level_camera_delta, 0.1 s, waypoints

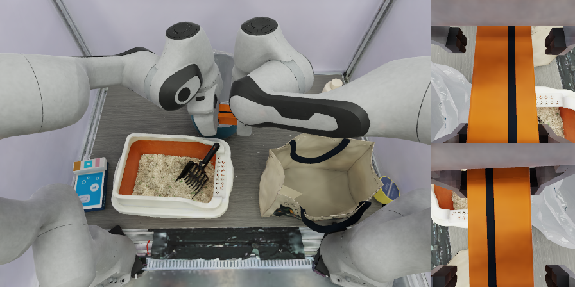R 64 615 451, -3 100 0, 12 1 99, 77. L -14 622 459, 21 98 -1, -8 1 -100, 44. Camera 956, -2 86 50, 100 3 0

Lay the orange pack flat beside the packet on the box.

R503500501500499499501 L464511493497485513495
